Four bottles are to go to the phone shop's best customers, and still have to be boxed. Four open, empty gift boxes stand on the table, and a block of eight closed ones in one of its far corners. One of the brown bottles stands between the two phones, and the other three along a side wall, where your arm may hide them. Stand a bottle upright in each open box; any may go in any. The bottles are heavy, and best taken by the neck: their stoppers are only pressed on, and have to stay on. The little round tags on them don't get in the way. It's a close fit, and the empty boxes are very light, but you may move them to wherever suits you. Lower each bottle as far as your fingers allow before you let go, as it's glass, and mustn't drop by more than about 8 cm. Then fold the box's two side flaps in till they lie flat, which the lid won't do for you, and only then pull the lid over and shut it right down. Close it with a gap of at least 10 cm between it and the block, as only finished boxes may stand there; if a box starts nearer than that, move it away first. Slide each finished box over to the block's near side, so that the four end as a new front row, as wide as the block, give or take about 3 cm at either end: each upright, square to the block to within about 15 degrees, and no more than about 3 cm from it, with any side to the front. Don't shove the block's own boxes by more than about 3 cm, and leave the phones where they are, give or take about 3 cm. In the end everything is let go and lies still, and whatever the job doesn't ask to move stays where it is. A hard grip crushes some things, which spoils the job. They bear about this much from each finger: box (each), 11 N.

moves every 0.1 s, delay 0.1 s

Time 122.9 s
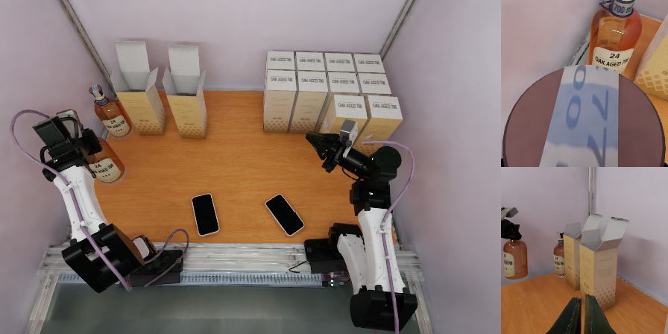C561 R542643357414490550550501587003 L379670371467557575591498541033

L519420507522505515490
L512426506521504514490
L517421505522504514490
L512425505522503513490
L508430505521502513490
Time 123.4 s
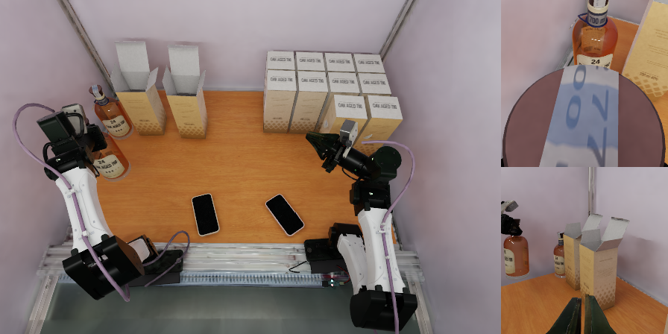C561 R542643357414490550550501587003 L386663371470555578593500536033

L513425504522503513490
L509429505522502513490
L519421504523504513490
L514423504524503512490
L508427503523501512490
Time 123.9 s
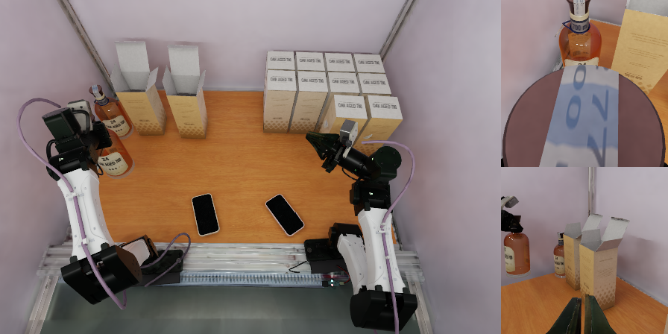C561 R542643357414490550550501587003 L392659372473554580595502531033

L512423503524502512490
L509428503523501511490
L507431503523501511490
L514424503525502511490
L510427502524501510490
